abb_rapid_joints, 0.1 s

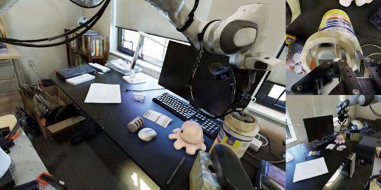R joints -23 48 -14 -68 3 126 31, 672 -452 238, 10 -22 -97, 88 47 -2, 22. Camera 68 -457 491, 71 53 -45, 65 -75 13
MoveAbsJ [-23.1,47.5,-13.5,-68.1,3.0,126.5,30.6], vmax, fine, tool0;
g_MoveTo 22.2;

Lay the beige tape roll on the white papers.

MoveAbsJ [-23.5,47.8,-13.1,-68.5,3.5,128.9,29.9], vmax, fine, tool0;
g_MoveTo 23.1;
